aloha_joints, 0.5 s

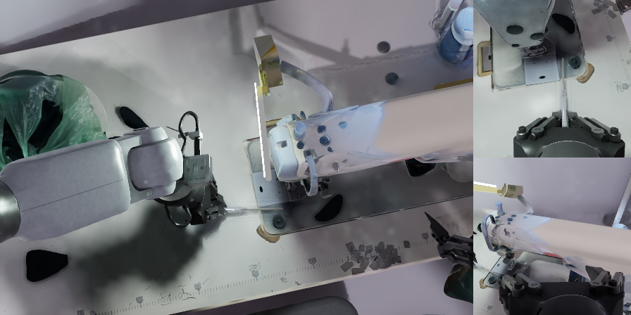R joints 44 -61 -106 139 41 -21 -16, 301 -333 236, 79 21 -58, 27 -96 2, 89. L joints -22 -71 101 -81 -53 18 25, 414 -17 21, -7 -38 -92, -98 17 0, 10. Camera 92 32 1321, 30 -7 -95, -22 -98 0
[-0.392, -1.240, 1.760, -1.414, -0.924, 0.322, 0.444, 0.11, 0.760, -1.064, -1.842, 2.427, 0.714, -0.359, -0.279, 1.00]

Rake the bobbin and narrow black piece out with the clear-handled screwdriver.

[-0.396, -1.182, 1.749, -1.433, -0.924, 0.305, 0.448, 0.00, 0.760, -1.064, -1.842, 2.427, 0.714, -0.359, -0.279, 1.00]
